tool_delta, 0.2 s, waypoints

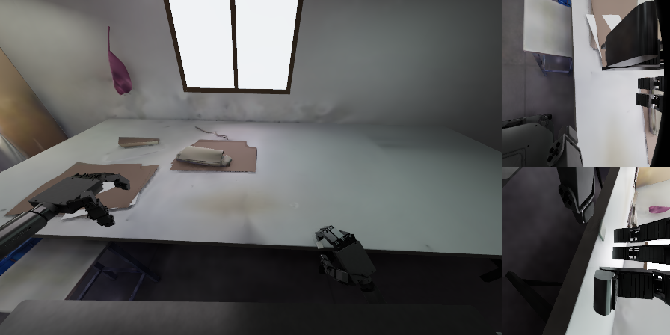R 298 655 323, -38 74 55, -14 55 -83, 47, tips -59 -63 139, -71 -118 137, -46 -135 135, -6 -90 64. L -473 446 355, 17 99 2, -40 5 92, 123, tips -61 49 146, -92 188 127, -70 213 122, -11 105 33. Base. Camera 664, 1 61 79, 100 -1 0

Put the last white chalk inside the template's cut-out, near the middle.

R501499500500500500503t500500500i500501499m500501500r500500500 L500500500500500500501t500501500i499501500r500500501
